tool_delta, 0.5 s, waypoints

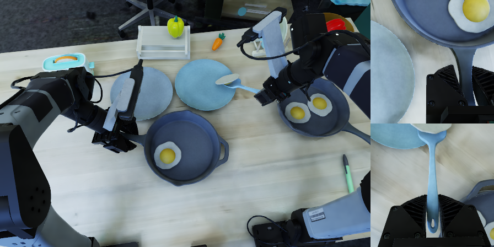R 223 560 344, -20 95 24, 72 -2 70, 17. L -145 612 224, 55 83 -10, -13 -4 -99, 21. Camera 655, 0 91 41, 100 0 0

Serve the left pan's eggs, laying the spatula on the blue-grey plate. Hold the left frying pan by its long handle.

R500500500500500500483 L505498500501503498479
